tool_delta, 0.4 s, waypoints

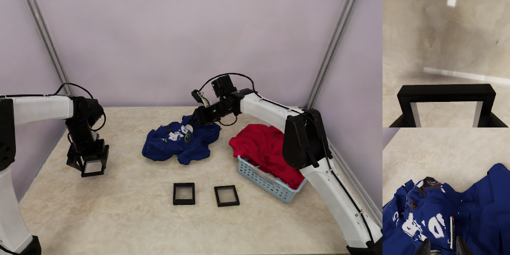R 7 552 695, -74 63 26, 61 44 66, 27. L -331 586 497, -1 100 -4, 98 2 19, 69. Camera 648, 0 64 77, 100 0 0

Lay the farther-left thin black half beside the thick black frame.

R478517524499497504499 L452564486499502506489
